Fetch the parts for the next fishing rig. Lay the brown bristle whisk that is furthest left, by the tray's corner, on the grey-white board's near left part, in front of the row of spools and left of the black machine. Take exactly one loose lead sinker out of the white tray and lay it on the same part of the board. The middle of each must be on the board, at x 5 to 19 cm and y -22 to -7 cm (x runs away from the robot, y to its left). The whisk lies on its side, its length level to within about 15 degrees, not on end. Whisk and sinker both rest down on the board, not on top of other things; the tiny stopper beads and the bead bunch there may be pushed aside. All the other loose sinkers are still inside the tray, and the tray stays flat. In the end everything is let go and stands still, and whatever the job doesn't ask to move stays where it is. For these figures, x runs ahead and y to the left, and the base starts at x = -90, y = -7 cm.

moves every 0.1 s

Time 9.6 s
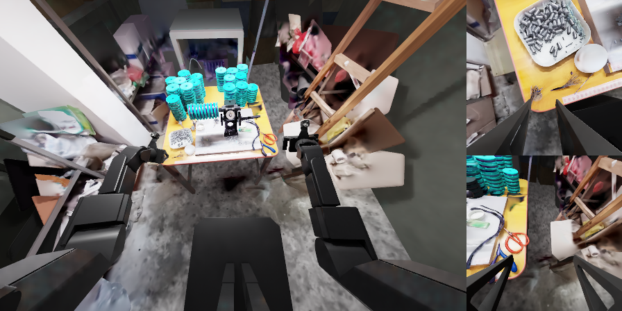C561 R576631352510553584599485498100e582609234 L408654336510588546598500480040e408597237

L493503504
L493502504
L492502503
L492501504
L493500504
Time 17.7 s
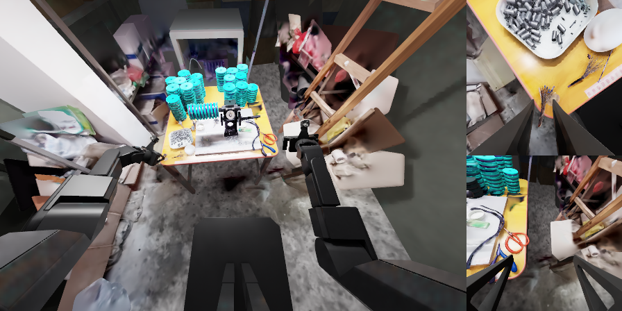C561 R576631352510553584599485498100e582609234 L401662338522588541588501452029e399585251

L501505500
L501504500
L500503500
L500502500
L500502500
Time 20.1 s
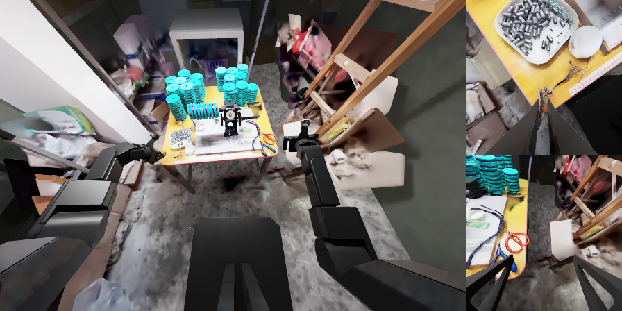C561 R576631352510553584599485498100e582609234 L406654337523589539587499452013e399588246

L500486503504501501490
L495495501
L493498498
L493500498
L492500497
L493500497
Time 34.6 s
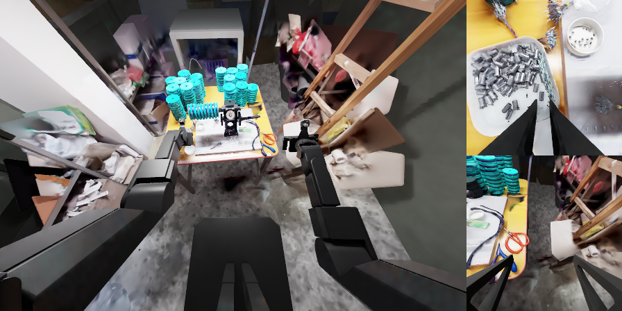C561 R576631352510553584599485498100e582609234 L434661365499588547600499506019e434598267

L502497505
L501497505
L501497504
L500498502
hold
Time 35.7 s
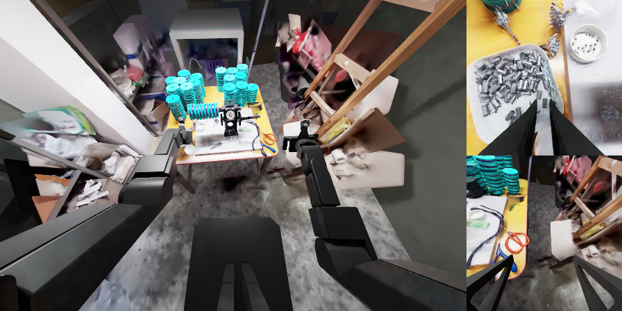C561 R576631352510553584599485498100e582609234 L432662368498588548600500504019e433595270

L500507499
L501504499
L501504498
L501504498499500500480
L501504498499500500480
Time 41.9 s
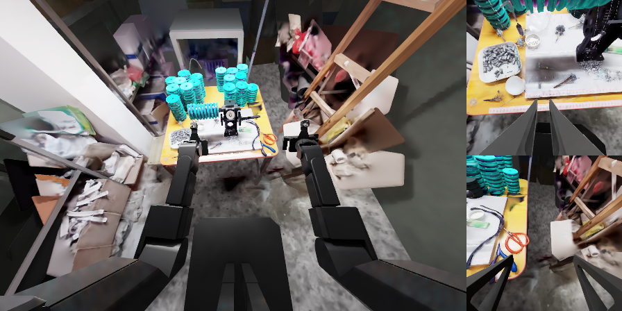C561 R576631352510553584599485498100e582609234 L460638342497577564600499505019e445611235

hold
hold
hold
hold
hold
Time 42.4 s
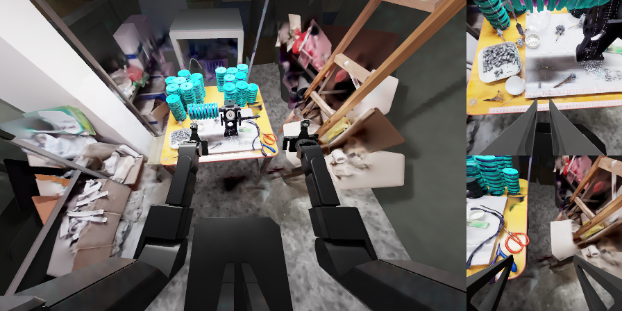C561 R576631352510553584599485498100e582609234 L460638342497577564600500505019e445611235

hold
hold
hold
hold
hold
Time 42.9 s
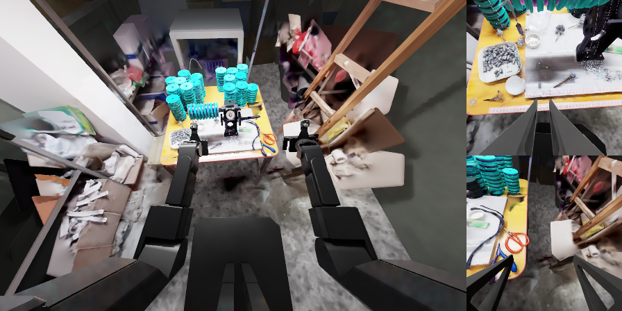C561 R576631352510553584599485498100e582609234 L460638342497577564600500505019e445611235

hold
hold
hold
hold
hold
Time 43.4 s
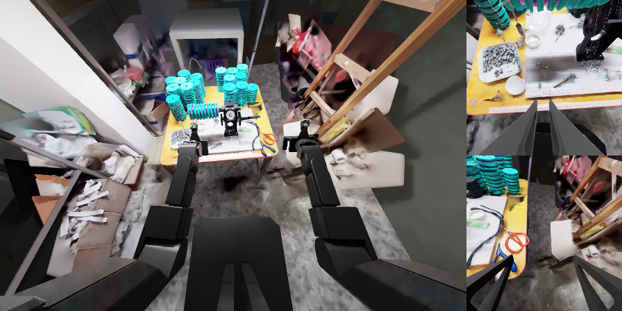C561 R576631352510553584599485498100e582609234 L460638342497577564600500505019e445611235

done
